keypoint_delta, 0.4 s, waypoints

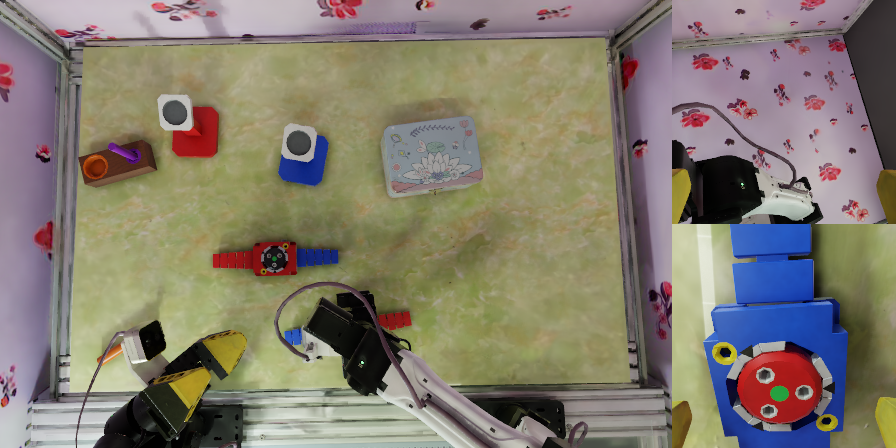R 33 827 -128, -10 100 -1, -11 0 99, 92. L -141 536 -114, 74 -31 59, -21 -95 -24, 92. Camera 862, 0 100 9, 100 0 0

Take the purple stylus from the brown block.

R504494500497501497496498506 L456510546534614531475530495
